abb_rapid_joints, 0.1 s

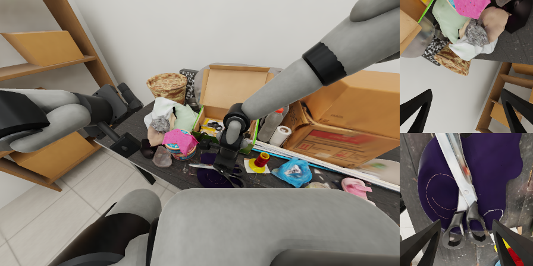R joints -117 17 -118 -114 113 37 4, 288 -36 88, -1 0 -100, 90 -44 -1, 68. L joints 51 61 125 -146 20 -40 -78, 324 267 323, 79 0 -61, -35 82 -45, 89. Torso joints 519. Base. Camera 63 60 508, 70 1 -71, 0 -100 -1
T_ROB_R: MoveAbsJ [-117.2,17.2,-117.8,-113.7,112.7,37.0,3.6], vmax, fine, tool0;
T_ROB_R: g_MoveTo 67.9;
T_ROB_L: MoveAbsJ [50.7,61.2,125.4,-146.5,20.4,-39.5,-78.3], vmax, fine, tool0;
T_ROB_L: g_MoveTo 89.2;
Set_torso [519.4];
Set_base [0.0,0.0,0.0];

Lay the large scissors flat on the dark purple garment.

T_ROB_R: MoveAbsJ [-123.5,22.0,-114.6,-116.0,112.7,42.0,-0.7], vmax, fine, tool0;
T_ROB_R: g_MoveTo 88.0;
